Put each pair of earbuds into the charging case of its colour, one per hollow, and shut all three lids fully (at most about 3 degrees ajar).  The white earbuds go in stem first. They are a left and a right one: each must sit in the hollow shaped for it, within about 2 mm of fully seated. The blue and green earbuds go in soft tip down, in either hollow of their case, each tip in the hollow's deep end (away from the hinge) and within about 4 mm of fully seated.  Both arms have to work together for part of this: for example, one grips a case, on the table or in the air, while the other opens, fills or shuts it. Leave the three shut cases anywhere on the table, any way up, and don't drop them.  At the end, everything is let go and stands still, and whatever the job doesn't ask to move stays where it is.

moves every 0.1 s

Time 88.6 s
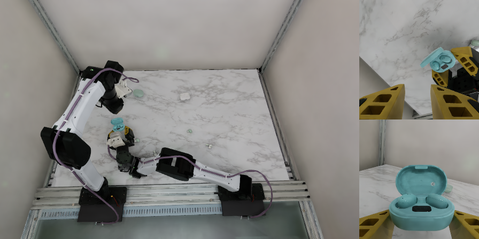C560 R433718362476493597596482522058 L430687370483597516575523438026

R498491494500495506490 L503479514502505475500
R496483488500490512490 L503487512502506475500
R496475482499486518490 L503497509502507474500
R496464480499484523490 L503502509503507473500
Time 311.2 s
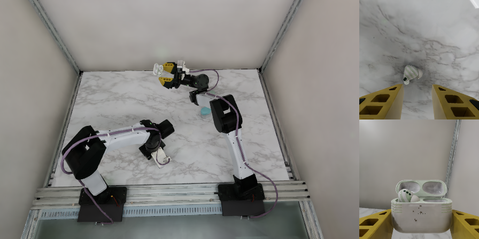C560 R482672411405469503508486599058 L472730333493600501422496437029

R502491497 L507491501502501496500
R501498500 L505493501501500497500
R500504501 L503496500
R500506502 L502498501
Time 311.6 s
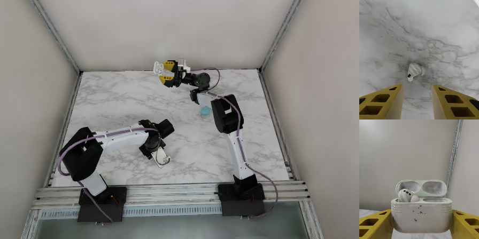C560 R483670411405469502508485599058 L473729333496600503422499437029

R500505502 L502499501
R499504502 L502499500
R499504502 L502499500
R499504502 L502499500
R499504501 L502499501
R499503501 L502499500
R499503501
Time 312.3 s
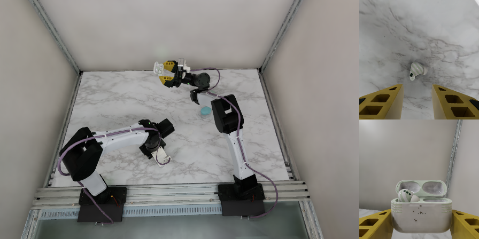C560 R483670411405469503507485599058 L473728333496600504422499437029

R499503501
R499503501
R500503501
R500502501
R500502501
R500502501
R500502501
R500502501
R500502501
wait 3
L499505500504503503506
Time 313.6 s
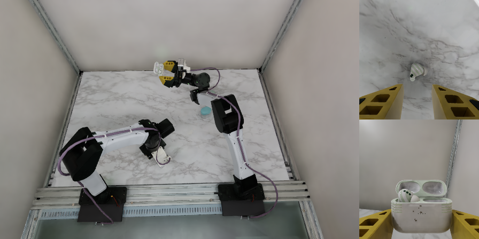C560 R483670411405469503507486599058 L474728333497600503422499437030

L499510499507506506506
L498514500512507509500
L495518503514505511500
L491520505514503512500
